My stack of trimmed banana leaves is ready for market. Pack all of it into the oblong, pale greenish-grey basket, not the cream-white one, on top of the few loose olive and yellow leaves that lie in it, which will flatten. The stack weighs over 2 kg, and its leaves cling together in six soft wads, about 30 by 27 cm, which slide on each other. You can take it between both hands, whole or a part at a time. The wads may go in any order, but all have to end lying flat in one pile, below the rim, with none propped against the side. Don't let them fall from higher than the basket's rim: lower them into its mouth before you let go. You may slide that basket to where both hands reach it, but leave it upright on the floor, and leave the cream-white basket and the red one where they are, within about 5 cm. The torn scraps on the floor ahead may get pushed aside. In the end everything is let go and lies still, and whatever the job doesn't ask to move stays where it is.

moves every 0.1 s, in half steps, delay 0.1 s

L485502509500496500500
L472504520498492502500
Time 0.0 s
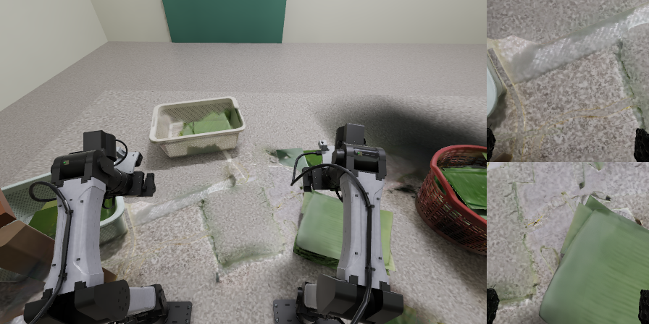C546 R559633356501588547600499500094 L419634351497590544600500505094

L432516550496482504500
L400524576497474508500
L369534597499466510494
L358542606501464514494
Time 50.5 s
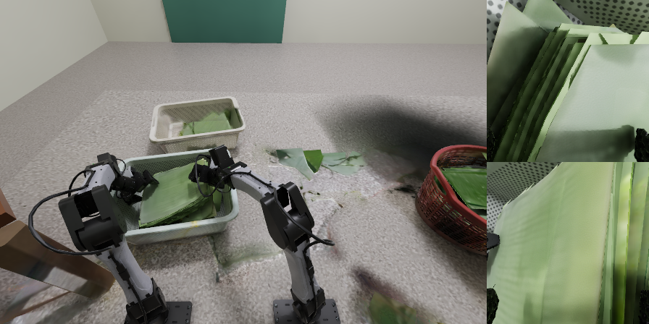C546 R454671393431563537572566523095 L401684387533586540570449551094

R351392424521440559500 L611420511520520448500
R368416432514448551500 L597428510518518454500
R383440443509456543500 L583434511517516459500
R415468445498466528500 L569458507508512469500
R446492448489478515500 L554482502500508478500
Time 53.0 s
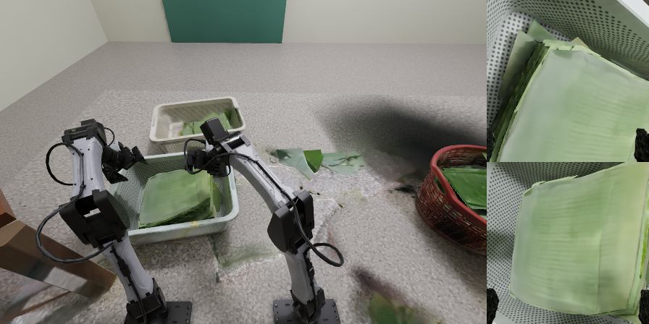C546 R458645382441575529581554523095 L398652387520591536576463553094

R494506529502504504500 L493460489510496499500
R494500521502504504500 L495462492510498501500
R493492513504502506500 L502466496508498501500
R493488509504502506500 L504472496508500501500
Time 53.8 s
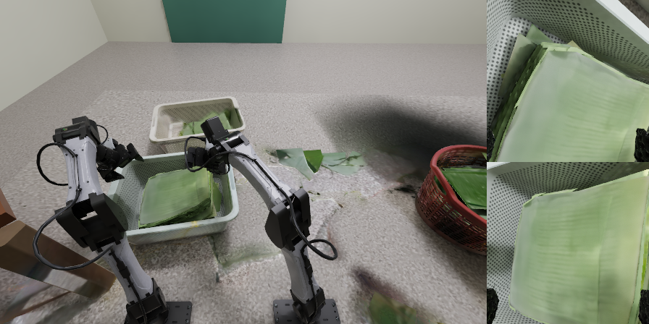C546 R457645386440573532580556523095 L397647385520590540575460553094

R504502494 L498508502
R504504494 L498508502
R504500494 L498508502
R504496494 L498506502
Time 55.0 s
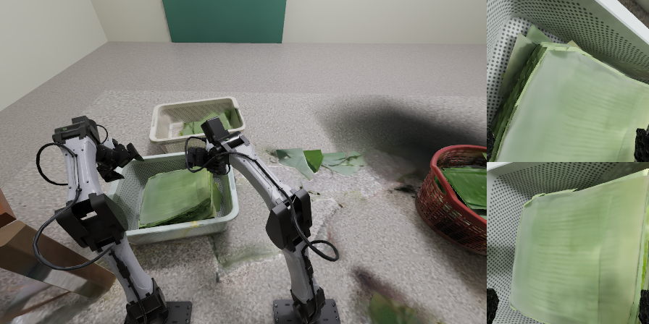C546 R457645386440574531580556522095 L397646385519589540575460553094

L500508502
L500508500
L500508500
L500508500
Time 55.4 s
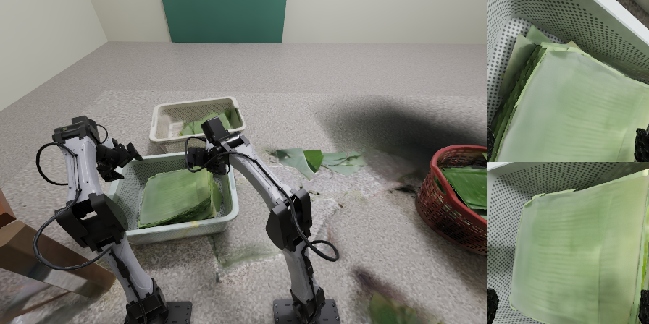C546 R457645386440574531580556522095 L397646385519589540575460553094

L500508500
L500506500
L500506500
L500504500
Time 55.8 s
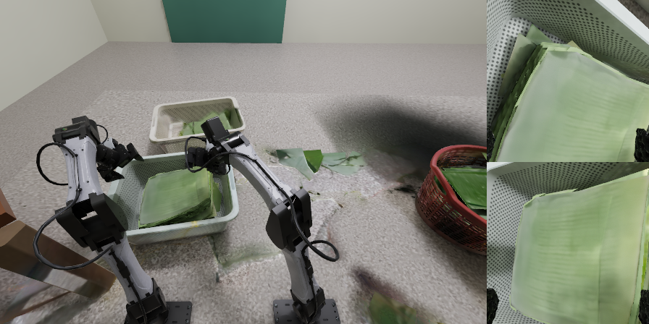C546 R457645386440574531580556522095 L397647385520590540575460553094

L500504500
hold
hold
hold
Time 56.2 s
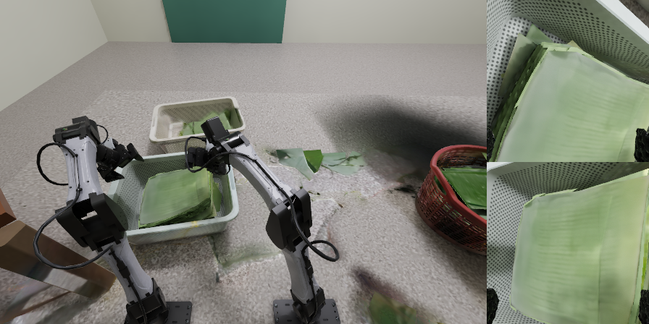C546 R457645386440574531580556522095 L397647385520590540575460553094

done
